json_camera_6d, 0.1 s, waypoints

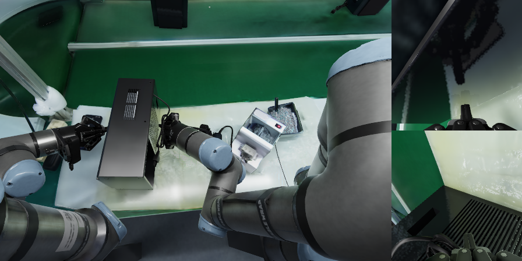R -121 -16 728, -57 -25 78, -18 97 18, 1. L -320 -5 727, 65 -22 73, -17 89 42, 1. Camera 753, 5 -45 -89
{"right": {"position": [-0.121, -0.016, 0.728], "rotation": [0.800, 0.036, 0.598, -0.178, 0.967, 0.180], "gripper": 0.001}, "left": {"position": [-0.320, -0.005, 0.727], "rotation": [0.743, 0.395, -0.541, -0.168, 0.892, 0.420], "gripper": 0.001}}

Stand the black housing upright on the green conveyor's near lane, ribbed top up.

{"right": {"position": [-0.119, -0.018, 0.728], "rotation": [0.804, 0.150, 0.576, -0.172, 0.985, -0.015], "gripper": 0.000}, "left": {"position": [-0.320, -0.005, 0.725], "rotation": [0.775, 0.274, -0.570, -0.167, 0.958, 0.232], "gripper": 0.000}}
